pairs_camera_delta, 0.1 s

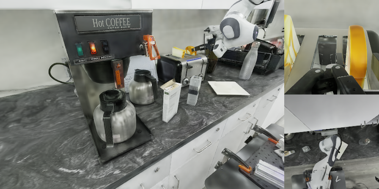R 366 -311 940, -50 -6 86, 84 -28 47, 41. Camera 426, -3 -87 -49

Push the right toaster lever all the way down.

position x=+20 y=+5 z=-36 rotation rx=-6.8 ry=-0.6 rz=-8.7 grip=-1
